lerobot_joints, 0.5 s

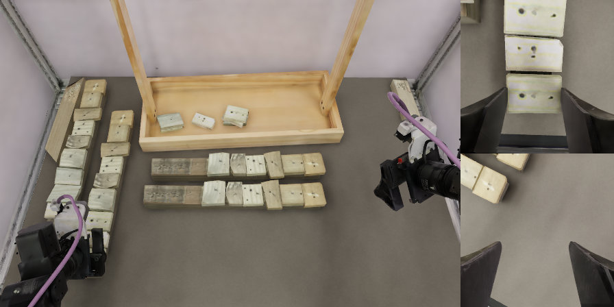R joints -18 73 65 -48 -31 -39, 312 -332 198, 60 35 -72, 51 -86 0, 80. L joints 15 37 21 -35 8 11, 184 336 66, 61 2 -79, 2 -100 0, 64. Camera -20 6 875, 51 1 -86, 1 -100 -1
{"right_j1.pos": -18.0, "right_j2.pos": 73.2, "right_j3.pos": 64.9, "right_j4.pos": -47.7, "right_j5.pos": -31.2, "right_j6.pos": -39.1, "right_grip.pos": 91, "left_j1.pos": 14.9, "left_j2.pos": 37.4, "left_j3.pos": 20.6, "left_j4.pos": -34.7, "left_j5.pos": 8.4, "left_j6.pos": 10.8, "left_grip.pos": 72}

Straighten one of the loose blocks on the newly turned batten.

{"right_j1.pos": -18.0, "right_j2.pos": 73.2, "right_j3.pos": 64.9, "right_j4.pos": -47.7, "right_j5.pos": -31.2, "right_j6.pos": -39.1, "right_grip.pos": 91, "left_j1.pos": 15.0, "left_j2.pos": 37.1, "left_j3.pos": 20.3, "left_j4.pos": -34.6, "left_j5.pos": 8.4, "left_j6.pos": 10.9, "left_grip.pos": 97}
